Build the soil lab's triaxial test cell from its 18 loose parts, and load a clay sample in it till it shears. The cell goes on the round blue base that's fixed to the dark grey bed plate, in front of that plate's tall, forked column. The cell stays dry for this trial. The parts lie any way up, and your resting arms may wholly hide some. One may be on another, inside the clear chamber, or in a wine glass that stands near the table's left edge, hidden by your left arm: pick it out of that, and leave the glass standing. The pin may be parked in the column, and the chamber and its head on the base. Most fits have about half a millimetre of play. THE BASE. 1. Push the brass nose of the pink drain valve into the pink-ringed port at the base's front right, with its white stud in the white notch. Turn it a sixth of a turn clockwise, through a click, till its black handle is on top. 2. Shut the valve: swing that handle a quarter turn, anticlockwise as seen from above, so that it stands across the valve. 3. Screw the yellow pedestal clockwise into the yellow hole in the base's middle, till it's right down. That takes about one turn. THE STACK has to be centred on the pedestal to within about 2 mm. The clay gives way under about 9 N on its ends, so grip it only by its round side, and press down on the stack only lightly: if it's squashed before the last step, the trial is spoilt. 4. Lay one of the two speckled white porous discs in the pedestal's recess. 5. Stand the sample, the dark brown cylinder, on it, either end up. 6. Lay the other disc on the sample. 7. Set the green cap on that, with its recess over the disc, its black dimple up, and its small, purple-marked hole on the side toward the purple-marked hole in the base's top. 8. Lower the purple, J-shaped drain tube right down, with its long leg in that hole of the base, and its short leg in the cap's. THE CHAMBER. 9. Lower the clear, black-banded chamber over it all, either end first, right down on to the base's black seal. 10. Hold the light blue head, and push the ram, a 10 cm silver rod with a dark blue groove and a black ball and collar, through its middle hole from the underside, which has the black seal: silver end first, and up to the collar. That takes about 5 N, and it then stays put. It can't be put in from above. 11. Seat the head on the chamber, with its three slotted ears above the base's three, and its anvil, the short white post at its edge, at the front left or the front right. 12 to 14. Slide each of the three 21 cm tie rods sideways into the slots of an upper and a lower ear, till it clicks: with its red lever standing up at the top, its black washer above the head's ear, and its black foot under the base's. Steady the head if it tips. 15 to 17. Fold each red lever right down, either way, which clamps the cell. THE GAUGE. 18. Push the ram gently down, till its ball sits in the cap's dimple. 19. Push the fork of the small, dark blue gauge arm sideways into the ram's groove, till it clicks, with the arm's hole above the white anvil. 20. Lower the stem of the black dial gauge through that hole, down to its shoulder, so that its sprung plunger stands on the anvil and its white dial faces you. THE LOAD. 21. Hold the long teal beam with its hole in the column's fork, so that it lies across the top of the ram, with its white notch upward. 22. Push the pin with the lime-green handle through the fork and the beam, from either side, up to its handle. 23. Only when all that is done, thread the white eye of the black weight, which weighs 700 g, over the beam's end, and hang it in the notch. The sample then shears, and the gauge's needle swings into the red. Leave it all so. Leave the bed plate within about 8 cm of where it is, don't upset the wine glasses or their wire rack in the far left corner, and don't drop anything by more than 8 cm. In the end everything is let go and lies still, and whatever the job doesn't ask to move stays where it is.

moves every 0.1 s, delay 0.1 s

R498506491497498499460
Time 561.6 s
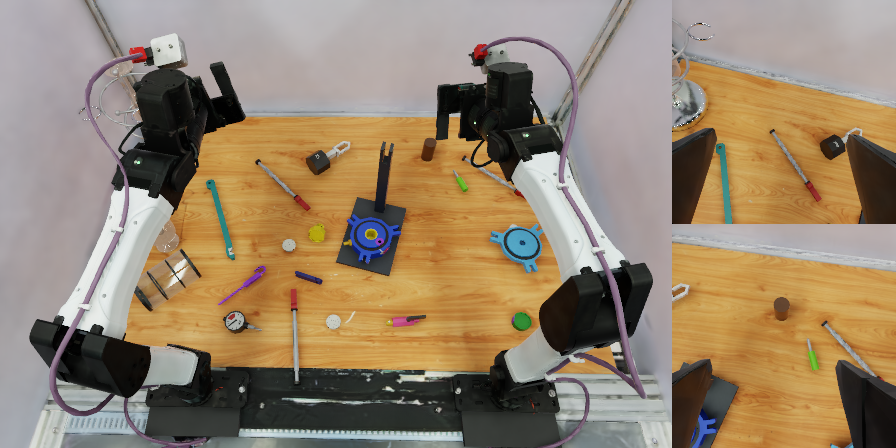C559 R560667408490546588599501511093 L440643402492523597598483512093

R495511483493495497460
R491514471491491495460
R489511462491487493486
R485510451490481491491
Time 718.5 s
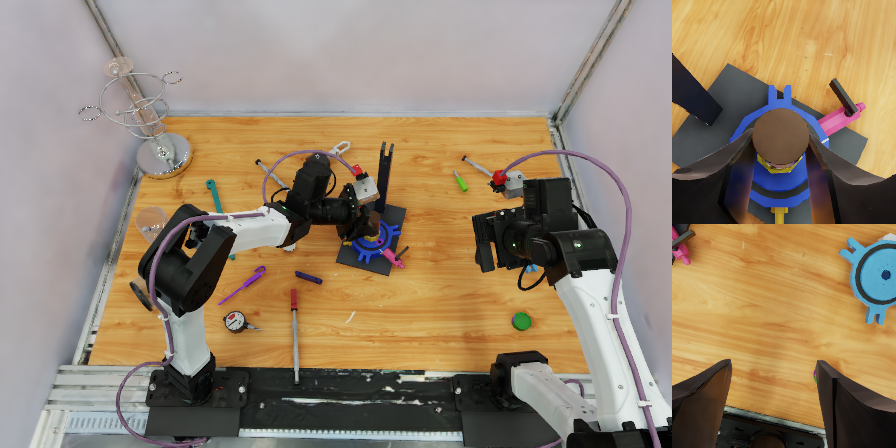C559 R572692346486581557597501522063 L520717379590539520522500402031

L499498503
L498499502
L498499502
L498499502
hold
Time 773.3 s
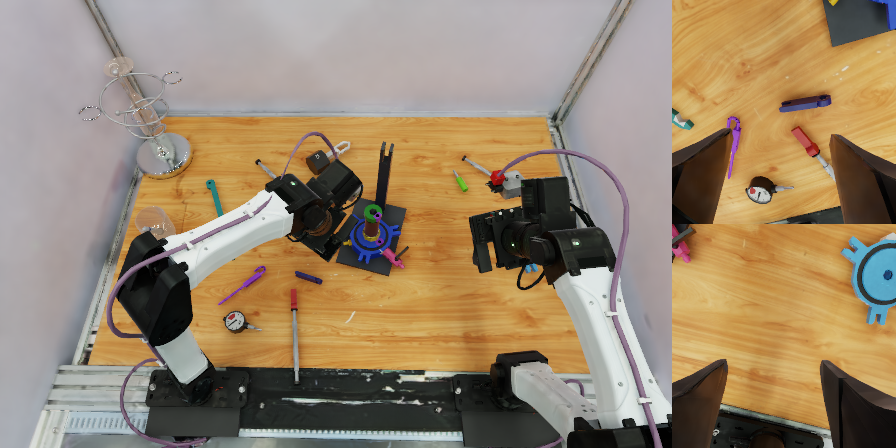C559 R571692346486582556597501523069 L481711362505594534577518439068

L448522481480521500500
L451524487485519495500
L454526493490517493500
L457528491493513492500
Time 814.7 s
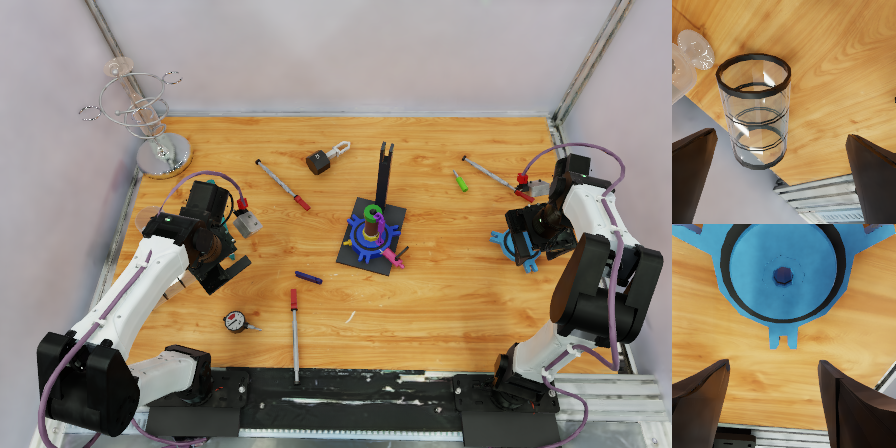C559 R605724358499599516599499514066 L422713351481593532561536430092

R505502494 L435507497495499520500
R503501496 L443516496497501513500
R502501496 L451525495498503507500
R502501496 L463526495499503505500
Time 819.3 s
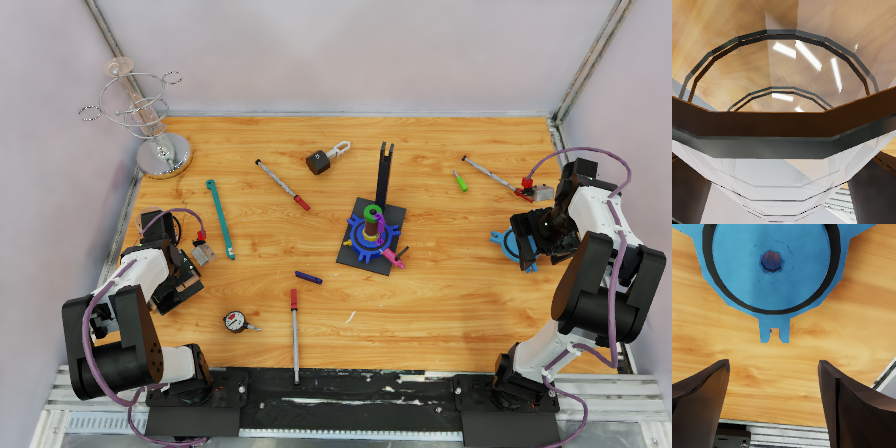C559 R606725356498599514599500515066 L394735347465591520558538429078

L500500500500500500460
L500500500500500500460
L500499500500500500460
hold
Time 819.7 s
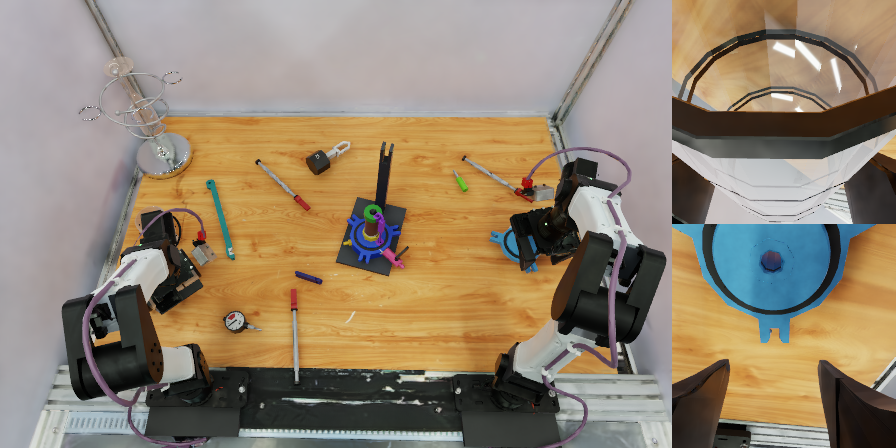C559 R606725356498599514599500515066 L394735347465591520558538429078

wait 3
L503499493497500498490
L505498487494500497490
L509490487495499495490
L513482488496499494490
L521471494502499491490
L525461505510499491490
L534454517519499488490
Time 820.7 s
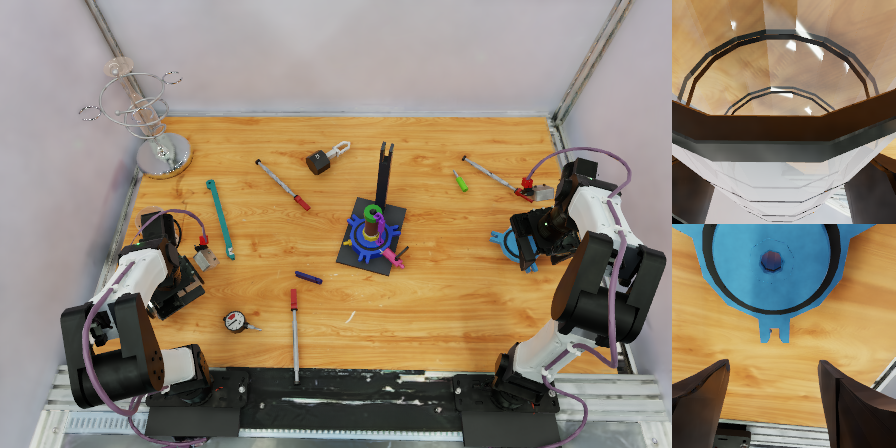C559 R606725356498599514599500515066 L399732342472595516560530426078

L542453522525499486490
L548454528529500483490
L552455534531501481490
L554454537532502478490
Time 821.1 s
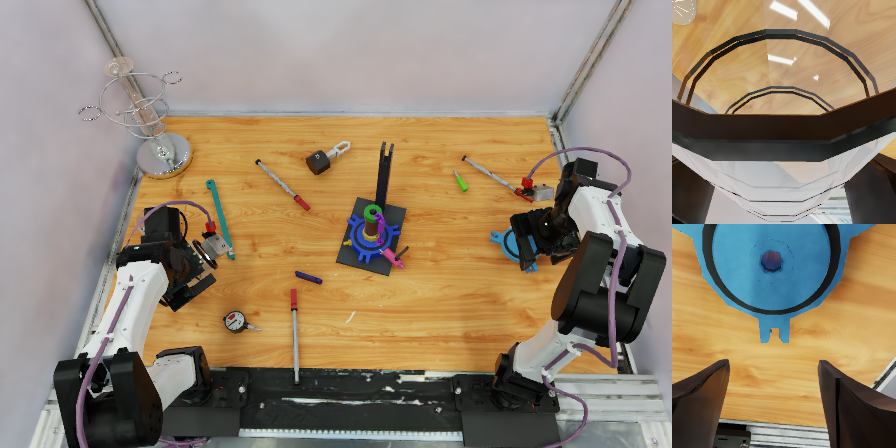C559 R606725356498599514599500515066 L411721347485592537562538431078

L555451540532503476490
L557450539531504474490
L559447538530506473490
L562446537528508471490
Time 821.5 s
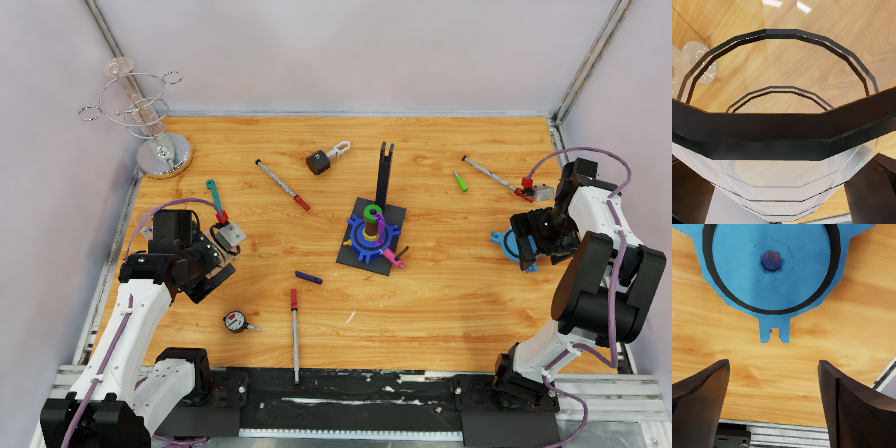C559 R606725356498599514599500515066 L426715352505584554565538434078

L563444536527509470490
L565442536526511469490
L566439535525512468490
L568438534524514468490
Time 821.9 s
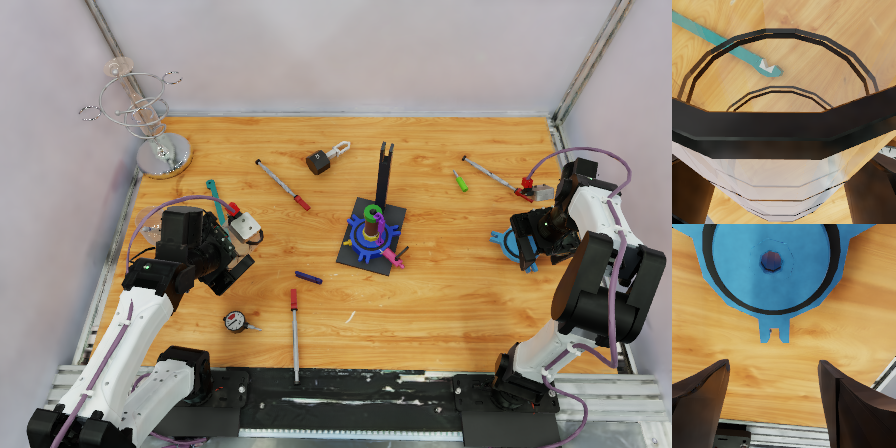C559 R606725356498599514599500515066 L442709356529574561567531432078

L568436532523515467490
L569436531522516467490
L570437529520518468490
L570438528518519468490
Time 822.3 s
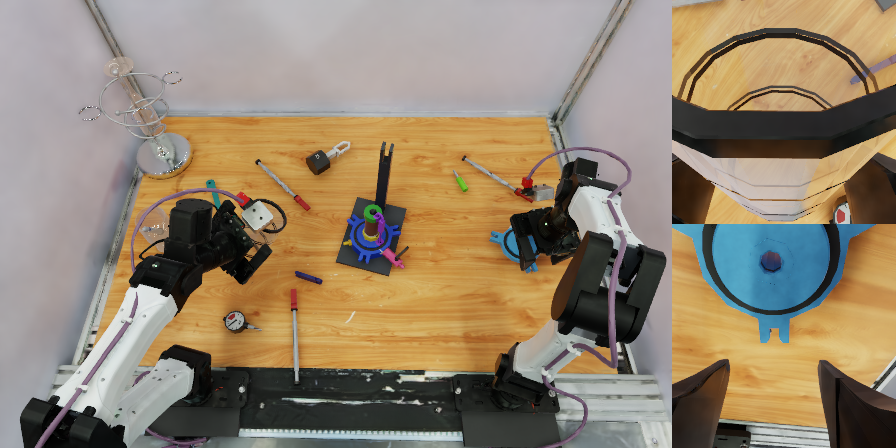C559 R606725356498599514599500515066 L459702361552559562564521426078

L570438525517520469490
L569437524516520469490
L568435523516521470490
L568433522516521471490
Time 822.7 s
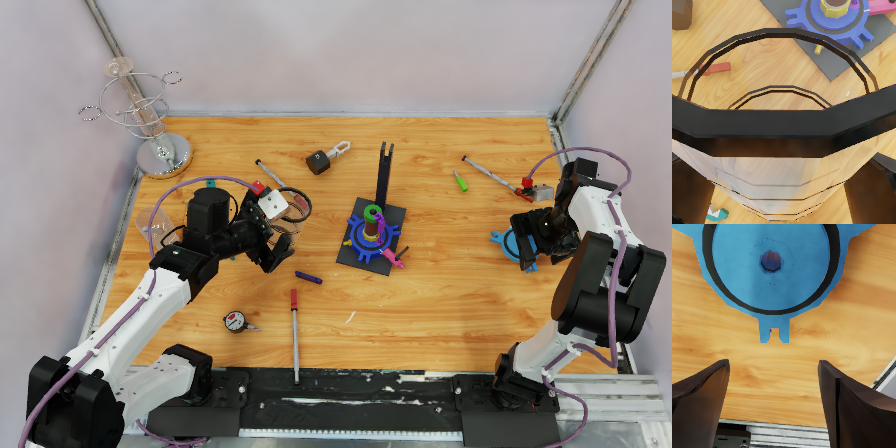C559 R606725356498599514599500515066 L476700364572546552555508417078

L568430522516522471490
L569429521516521472490
L569430521515521473490
L569434523515517476490
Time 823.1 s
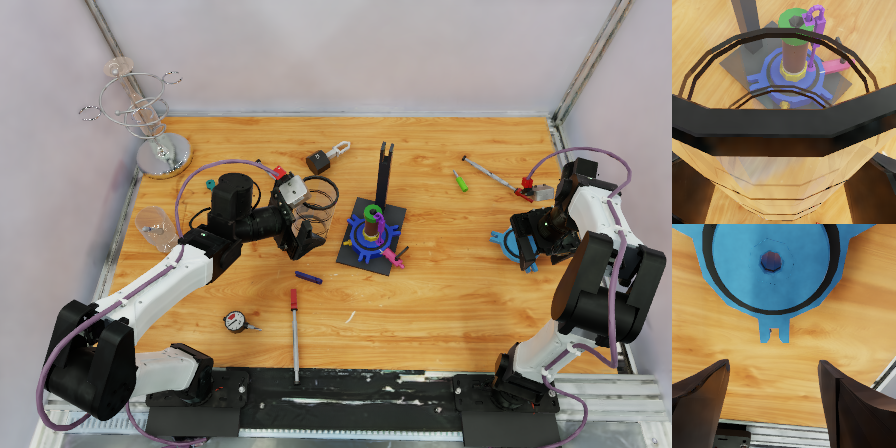C559 R606725356498599514599500515066 L493696369586533539541498409078

L568437526514514478490
L564442527514509481490
L560446528513505484490
L550452523514503486490
